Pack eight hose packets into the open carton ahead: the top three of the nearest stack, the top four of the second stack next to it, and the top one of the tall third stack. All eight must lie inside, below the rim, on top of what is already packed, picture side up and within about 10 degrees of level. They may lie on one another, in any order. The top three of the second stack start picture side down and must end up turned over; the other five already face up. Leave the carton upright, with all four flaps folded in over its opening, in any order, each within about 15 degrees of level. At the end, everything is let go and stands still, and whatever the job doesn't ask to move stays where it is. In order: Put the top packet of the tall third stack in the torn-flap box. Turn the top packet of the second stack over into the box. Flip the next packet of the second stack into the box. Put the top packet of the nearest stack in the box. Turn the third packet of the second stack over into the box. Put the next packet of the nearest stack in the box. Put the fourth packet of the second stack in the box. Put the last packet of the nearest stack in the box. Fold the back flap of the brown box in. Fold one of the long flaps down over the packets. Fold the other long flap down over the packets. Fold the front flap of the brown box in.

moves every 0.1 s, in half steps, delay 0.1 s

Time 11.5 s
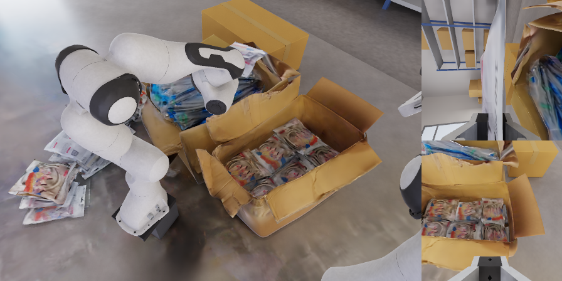C552 R666667416472588538581500559000e613606299 L528671476527515595493599486006e441602367

L636502454502530506495
L632508456502528506495
L622522456500528506495
L618530459500526506495
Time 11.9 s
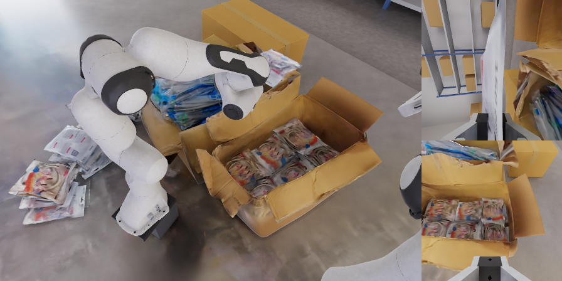C552 R666667416472588538581500559000e613606299 L556672465546516587486598489006e449602376

L608544463498524506495
L605554467496520508495
L595568474496518508495
L587578476494516508495
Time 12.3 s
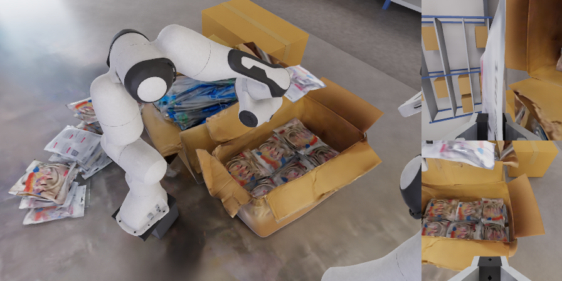C552 R666667416472588538581500559000e613606299 L578683457559522578479597489006e461605388

L573592487492512508495
L564596493492508510495
L554602504492506510495
L546610508490504510495
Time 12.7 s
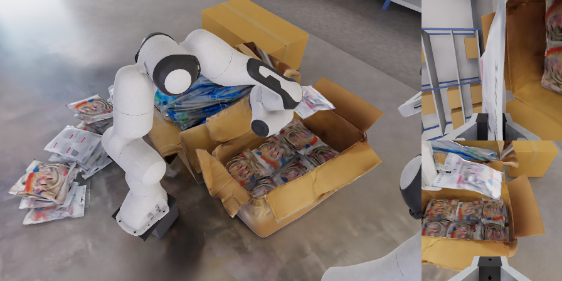C552 R666667416472588538581500559000e613606299 L592703454563531571470594486006e474614401

L537612516490502510495
L533614519492500510495
L527612519492500508495
L523610519494498508495
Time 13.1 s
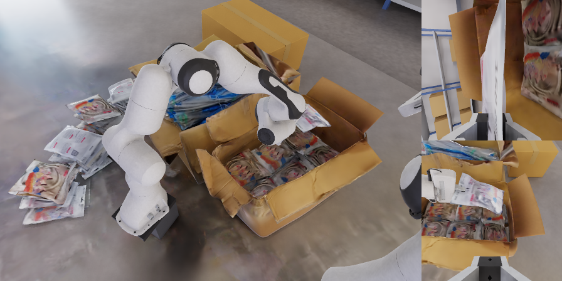C552 R666667416472588538581500559000e613606299 L598728457561541568462590479006e486627413

L519602523496498506495
L517596521496498504495
L517586517
L515578515
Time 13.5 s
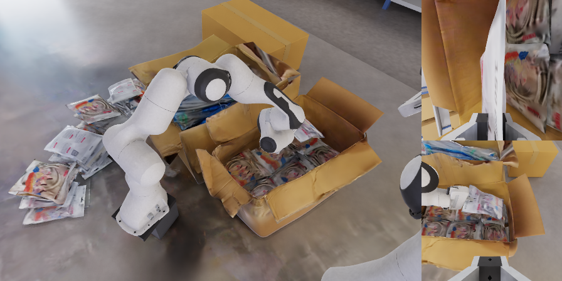C552 R666667416472588538581500559000e613606299 L601750461557547567458587475006e495642420

L515556511
L512542507
L508520504500500498514
L504514504
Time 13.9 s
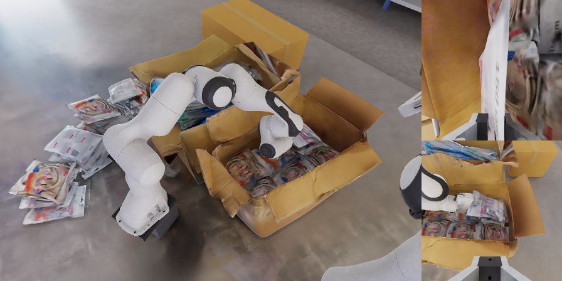C552 R666667416472588538581500559000e613606299 L603762463558546567459588475006e499651423

L500510500500500500525
L502506500500500500512
L500508498500500500532
L496514496500500500524
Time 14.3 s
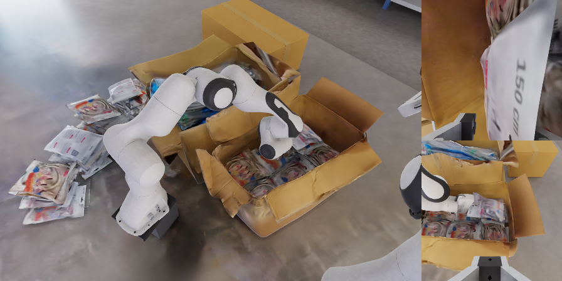C552 R666667416472588538581500559000e613606299 L603763463558546567459588475035e499653423

L494520494500500500534
L494522494500500498519
L494518494500500498516
L494516496
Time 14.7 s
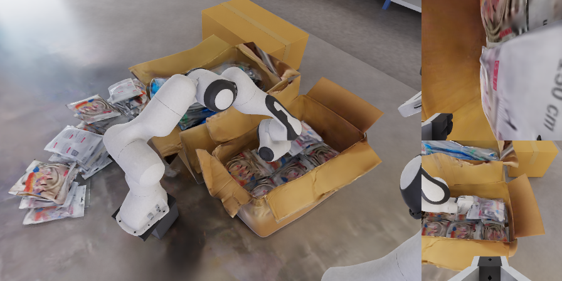C552 R666667416472588538581500559000e613606299 L602767462558546567459588475076e500654423

L496508496
hold
hold
hold
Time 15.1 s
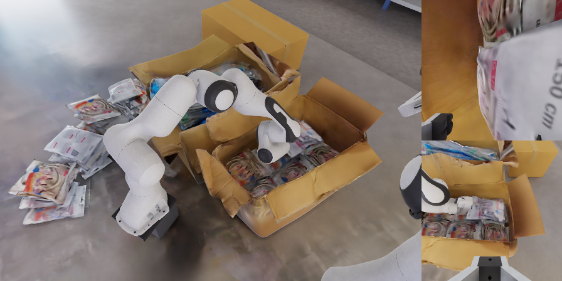C552 R666667416472588538581500559000e613606299 L601769461558546567459588475076e500655423

hold
L494500492
L487500485
L477500471
L470498463
L468478463
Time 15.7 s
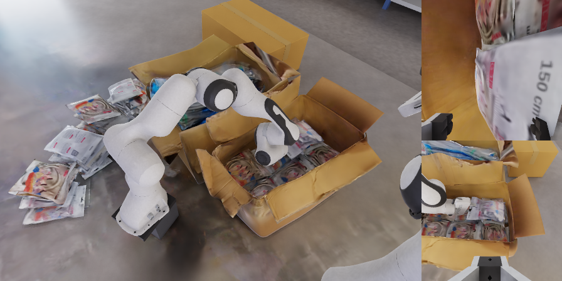C552 R666667416472588538581500559000e613606299 L598769458558546567459588475076e500652422

L471458469
L475424475504502502500
L475408479508504504500
L477388481514504503500
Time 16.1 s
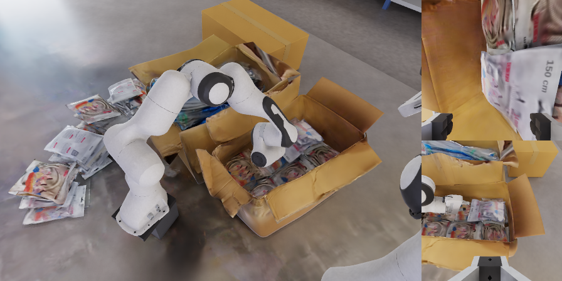C552 R666667416472588538581500559000e613606299 L593758452559545567458588478076e496641418

L477380485516506503500
L477368489518506505500
L476364493520506505500
L472360499520504507500
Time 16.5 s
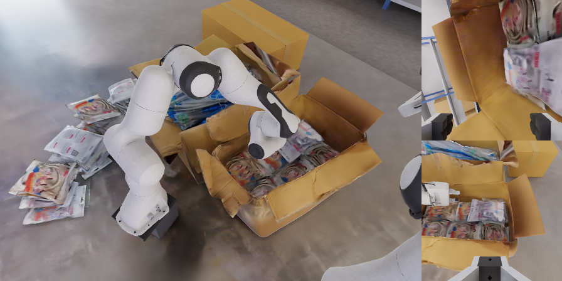C552 R666667416472588538581500559000e613606299 L589732449562537570456589492076e485623408

L470362501522504507500
L466366510522502509500
L465370514522500509500
L457386522523498511500
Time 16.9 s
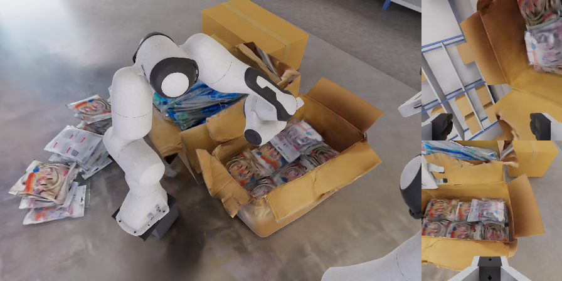C552 R666667416472588538581500559000e613606299 L583702450562526574452587509076e470610395

L453392528523498511500
L444412539523496511500
L438422547523494513500
L429444557523490515500
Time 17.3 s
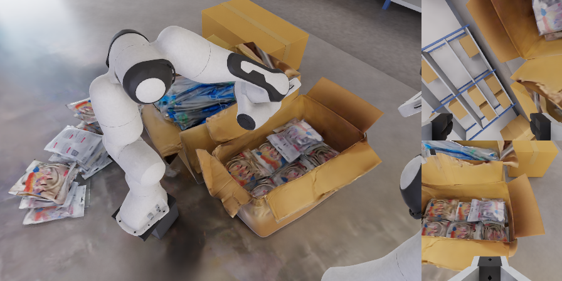C552 R666667416472588538581500559000e613606299 L573680457559517579445581523076e458604385

L423456564521490515500
L415472570519488517500
L409482570517486519500
L405494570515484519500
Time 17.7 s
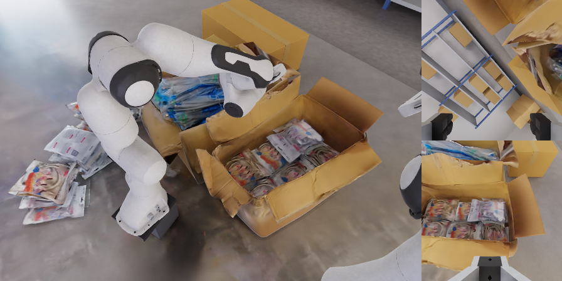C552 R666667416472588538581500559000e613606299 L556671472550511586434569530076e450602380

L401498573513482519500
L395506573511480522500
L393510571509478524500
L391516565507478524500
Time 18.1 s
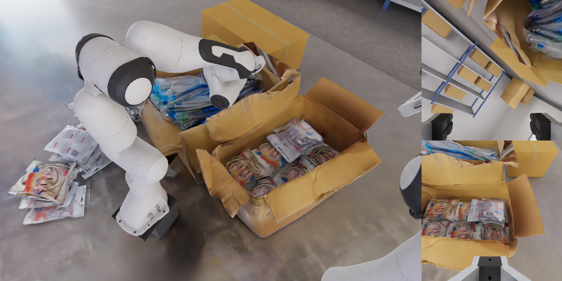C552 R666667416472588538581500559000e613606299 L534671487535509593421556525076e446601379

L389520563505478526500
L385522557501478526500
L382524553499476524500
L380528544495476524500
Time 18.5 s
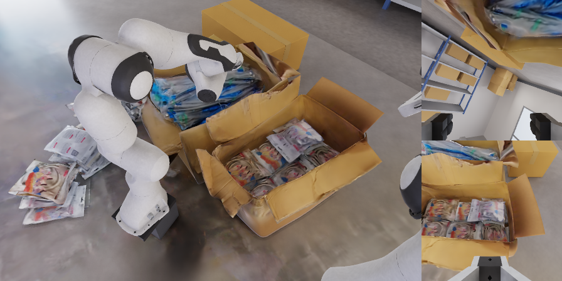C552 R666667416472588538581500559000e613606299 L510675501517511598409539512076e444601380

L378530540495476526500
L375530534493476526500
L375532530491478524500
L377536520487478525500
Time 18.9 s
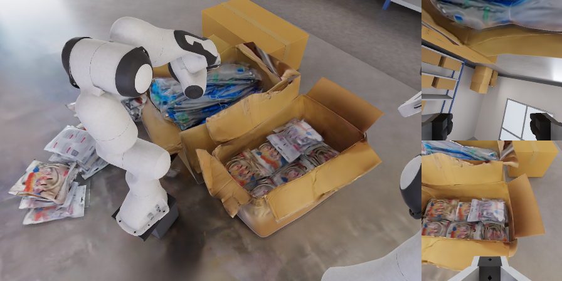C552 R666667416472588538581500559000e613606299 L483681509497516599403522494076e442601381

L375536514485478525500
L374536504483478523500
L374538498483478523500
L373542488481480523500
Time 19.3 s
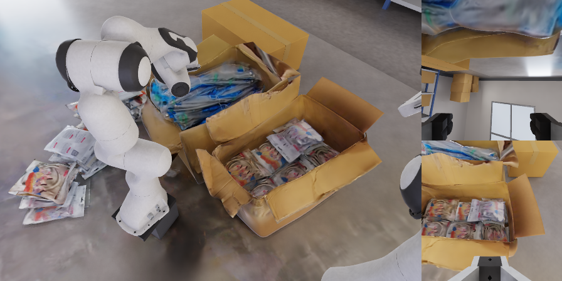C552 R666667416472588538581500559000e613606299 L456689511478524595403503477076e440601382

L375544482479482521500
L377546472477482521500
L376546468475482521500
L380554459473484521500
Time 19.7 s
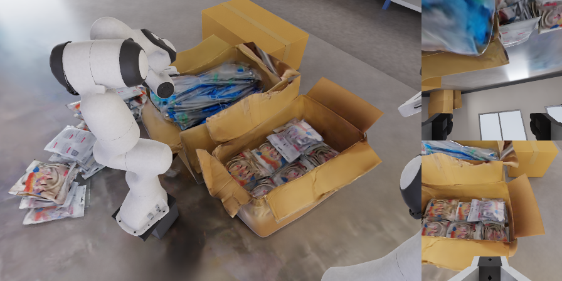C552 R666667416472588538581500559000e613606299 L426699505459533585409480463076e437601383

L384558453471484521500
L389566447471486523500
L393572441469486523500
L397578437467488524500
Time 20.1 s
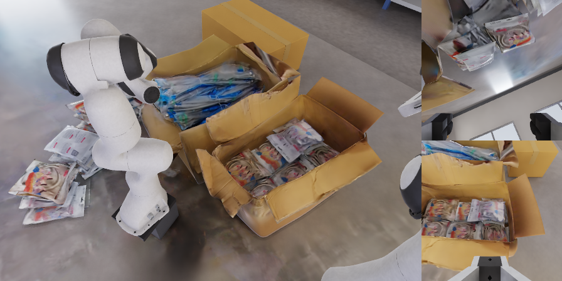C552 R666667416472588538581500559000e613606299 L405711495445541573417460460076e435602387

L399578433465488524500
L407576430465490522500
L413576428465490522500
L421572428467490522500
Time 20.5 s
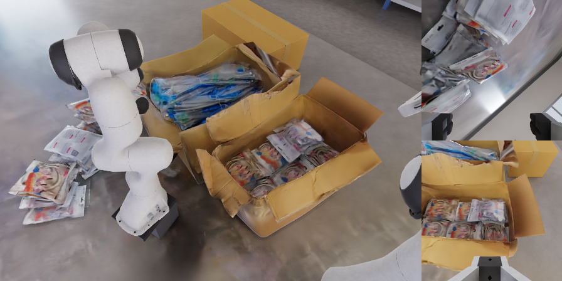C552 R666667416472588538581500559000e613606299 L384727480432548556429438467076e432604396

L425568427467490522500
L435560431467492518500
L441552435469494515500
L451540444473494513500
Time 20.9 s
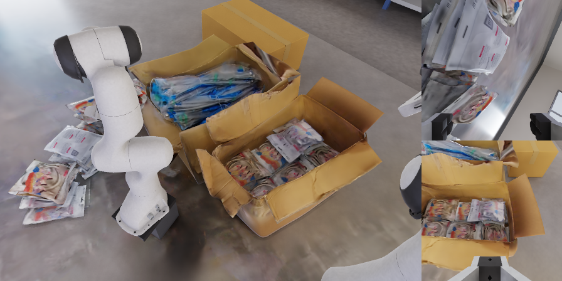C552 R666667416472588538581500559000e613606299 L369741465422549540441422480076e428608408

L460536452477494513500
L475524469482496509500
L481516479488498507500
L492506492
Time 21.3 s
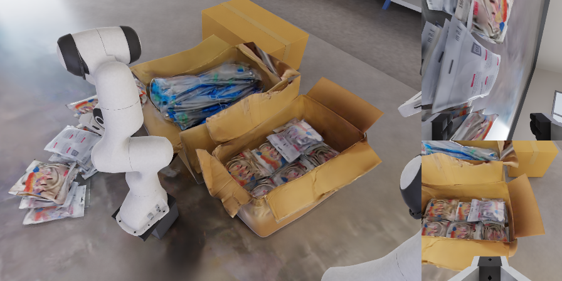C552 R666667416472588538581500559000e613606299 L361747456417547530448415491076e426612414

L496502496
hold
hold
L500512500496502502500
L502522500494504506500
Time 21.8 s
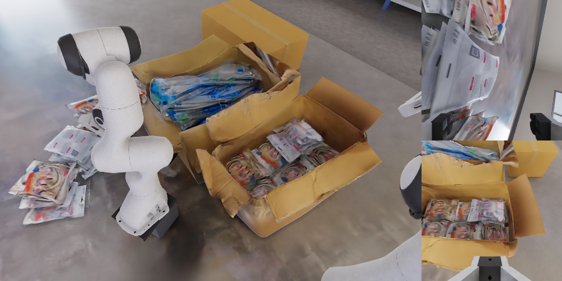C552 R666667416472588538581500559000e613606299 L361748455417547529449414493076e426614418

L502548500491510514500
L504566500487514521500
L500584500485518527500
L494586504485518529500
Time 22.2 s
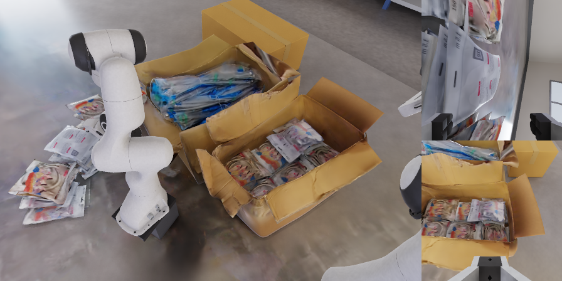C552 R666667416472588538581500559000e613606299 L361757454414540533459409504076e427622428

L478566511491510518500
L467544516494504508500
L459516518
L463510512
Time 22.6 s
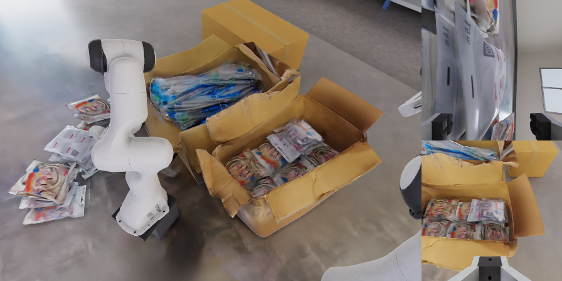C552 R666667416472588538581500559000e613606299 L355769457412531537471405512076e428638443

L472512509
L476512511
L476512509
L474510509
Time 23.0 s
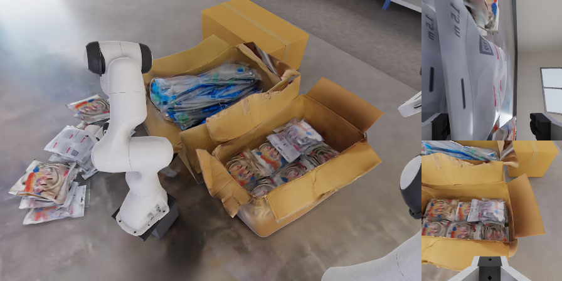C552 R666667416472588538581500559000e613606299 L351771459413531537471405512076e425640444

L478510507
L482510507
L490506502
L496502500
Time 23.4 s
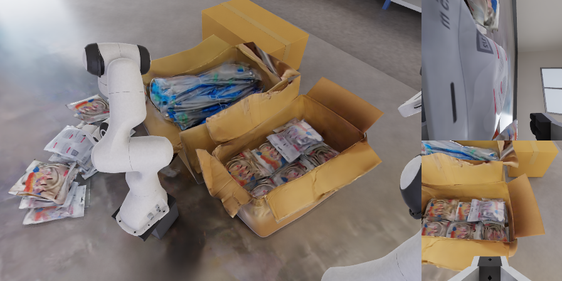C552 R666667416472588538581500559000e613606299 L347772460412531537471405512076e423642445

L498494500500500500483
L498486500500500500483
L496478500500500500472
L496476500498500500490
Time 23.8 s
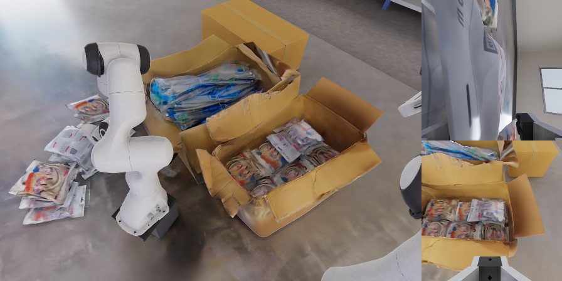C552 R666667416472588538581500559000e613606299 L347770461412531537472405512049e423641444

L494478500498500498471
L492482502498500498489
L492488502500500500471
L494494502500500500490
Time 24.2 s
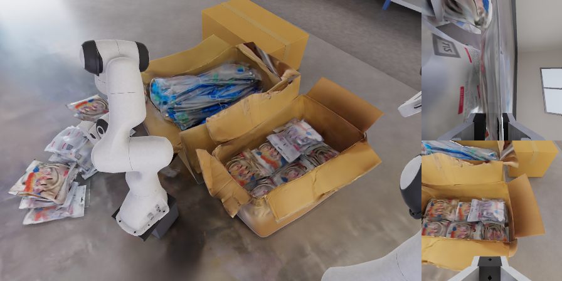C552 R666667416472588538581500559000e613606299 L345766461412531537471405512008e423637442

L498498500500500500494
L498498500500500500494
L498488500500500500494
L496480500
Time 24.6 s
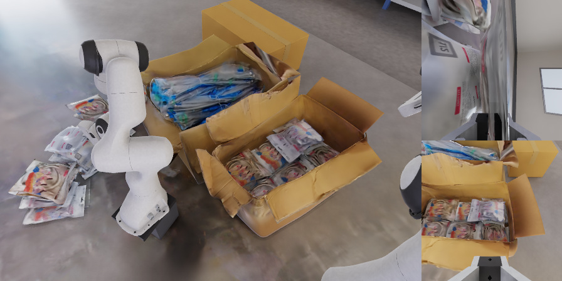C552 R666667416472588538581500559000e613606299 L345766461412531537471405512006e424636441

L496462500
L496450500
L496432500
L496424500
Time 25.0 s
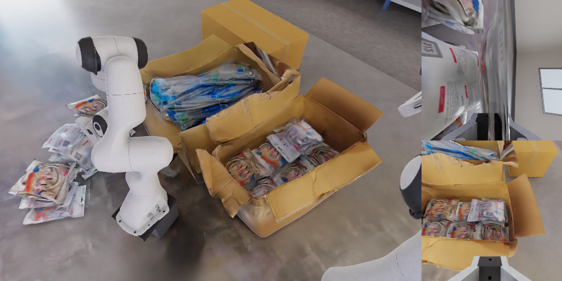C552 R666667416472588538581500559000e613606299 L344758462412531537471405512006e424630436

L506420502506492492495
L516422505511486483495
L531422511517478475495
L537422510523474471495
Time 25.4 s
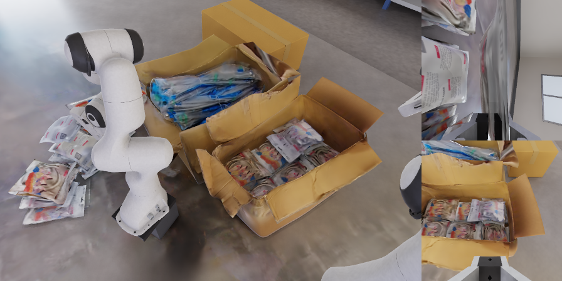C552 R666667416472588538581500559000e613606299 L346742463413536533462407502006e426616421

L547428512526472465495
L551428514528472463495
L557430515532470460495
L559430517534470460495
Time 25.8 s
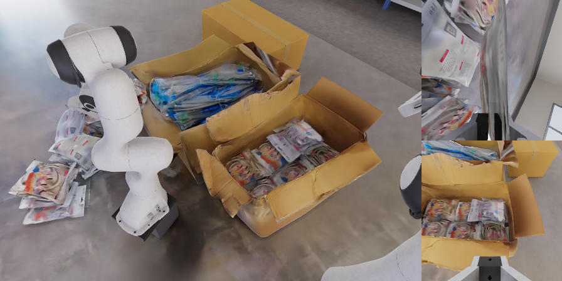C552 R666667416472588538581500559000e613606299 L356727466419553525442423473006e427605399

L565434519536472458495
L565436519538472456495
L567438523540472456495
L567440525540472458495
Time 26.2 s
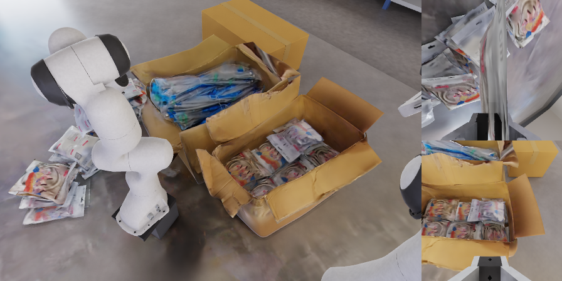C552 R666667416472588538581500559000e613606299 L369713470433569527432457441006e428602378

L569442529542474460495
L569444531542474462495
L568442533544476466495
L568440535545476470495
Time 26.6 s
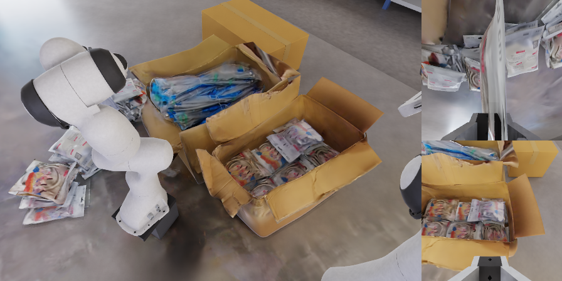C552 R666667416472588538581500559000e613606299 L384701476448577538440499420006e429603364

L568438537545478476495
L566438535545478480495
L564438539545482486495
L562438539544484490495
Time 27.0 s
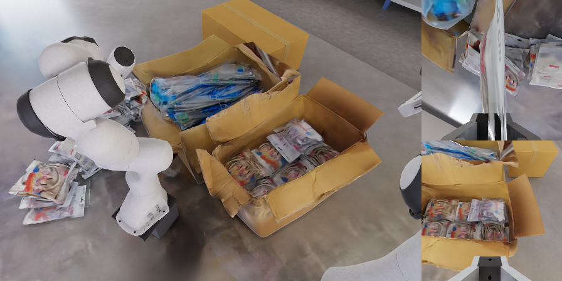C552 R666667416472588538581500559000e613606299 L398689484454570555457537417006e429604356

L560446539542488492495
L560450539540490494495
L556462533534494494495
L549470530530496497495
